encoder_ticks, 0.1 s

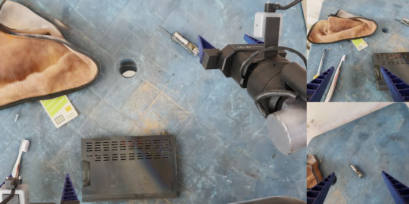R joints -2 -13 5 -117 -20 56 -70, 443 -172 137, 77 23 -59, -1 -92 -38, 103. L joints 49 19 -12 -140 11 29 93, 237 220 131, 79 -13 -60, -16 -99 0, 103. Camera 163 18 1051, 19 -3 -98, -17 -98 0
2029,1898,2107,717,1815,2681,1251,103,2610,2260,1914,450,2174,2377,3104,103

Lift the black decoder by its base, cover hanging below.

2014,1888,2120,732,1777,2677,1346,103,2610,2260,1914,450,2174,2377,3104,103
